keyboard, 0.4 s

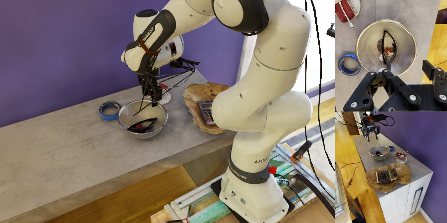R -62 840 960, -1 100 0, 51 0 -86, 64. Camera 1032, 0 68 73, 100 0 0

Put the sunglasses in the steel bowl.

> f1 s1
